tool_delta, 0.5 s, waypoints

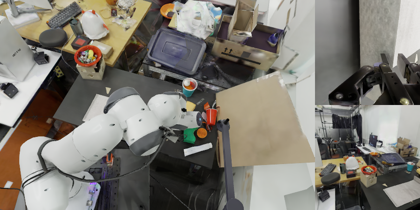R -31 1137 481, -69 68 25, -65 -73 21, 20. Camera 1213, 0 89 46, 100 0 0

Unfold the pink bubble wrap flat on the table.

R503467460546503500542
